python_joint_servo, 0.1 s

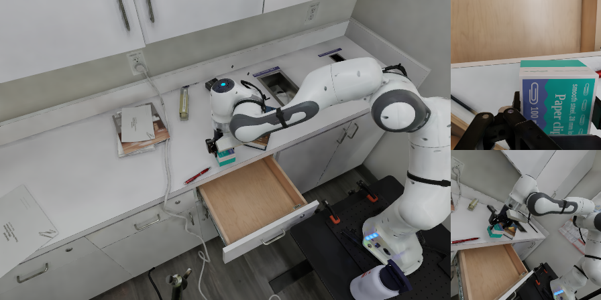R joints 9 34 34 -93 -22 120 55, 537 414 96, -1 0 -100, 10 99 0, 70. Camera -33 714 983, 52 -28 -80, -47 -88 0
arm.servo_j([0.159, 0.596, 0.600, -1.630, -0.385, 2.097, 0.959])
arm.gripper.move(0.070)

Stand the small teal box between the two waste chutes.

arm.servo_j([0.068, 0.514, 0.610, -1.720, -0.346, 2.121, 0.882])
arm.gripper.move(0.030)
